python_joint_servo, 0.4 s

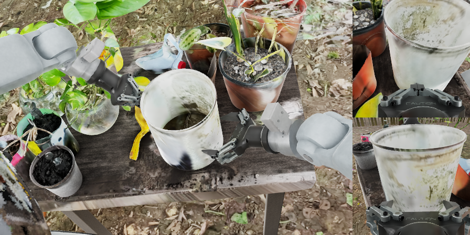R joints -146 -26 82 102 67 10 -21, 475 -102 116, 36 79 -50, 92 -40 3, 101. L joints 145 54 -93 -69 -58 0 59, 543 56 129, -10 -66 -75, -99 15 0, 0. Camera -4 -198 867, 57 20 -80, 11 -98 -17
right.servo_j([-2.552, -0.456, 1.428, 1.781, 1.172, 0.171, -0.364])
right.gripper.move(0.101)
left.servo_j([2.522, 0.944, -1.627, -1.204, -1.017, 0.008, 1.028])
left.gripper.move(0.000)

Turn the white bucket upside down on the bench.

right.servo_j([-2.519, -0.348, 1.398, 1.964, 0.864, 0.182, -0.116])
left.servo_j([2.492, 0.929, -1.639, -1.294, -1.031, 0.040, 1.013])
